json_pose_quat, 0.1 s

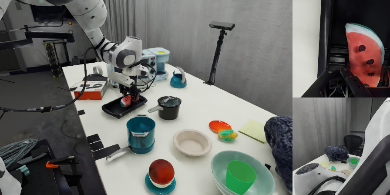R 536 371 38, -9 10 -99, -46 88 13, 47. Camera 237 -435 519, 40 78 -47, 89 -45 0
{"arm": {"position": [0.536, 0.371, 0.038], "rotation": [0.035, 0.238, -0.969, -0.058], "gripper": 0.047}}

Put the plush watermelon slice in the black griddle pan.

{"arm": {"position": [0.549, 0.380, 0.029], "rotation": [0.026, 0.238, -0.969, -0.062], "gripper": 0.008}}
